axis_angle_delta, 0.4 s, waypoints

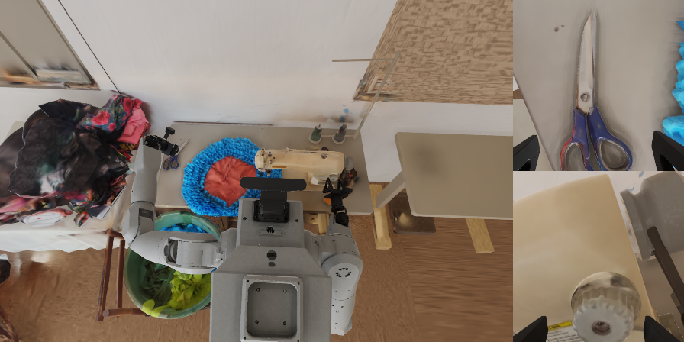R 472 -357 137, 100 3 2, 4 -93 -37, 65. L 659 517 118, 43 -20 -88, -44 -90 -1, 76. Camera -185 41 1474, 47 0 -88, 2 -100 1

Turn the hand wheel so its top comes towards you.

right position: -0.6 -5.9 4.2; rotation: -0.37 -0.29 0.89 20.0; gripper: 8.1
left position: 0.0 0.0 0.0; rotation: 0.35 -0.93 -0.05 0.1; gripper: 7.7
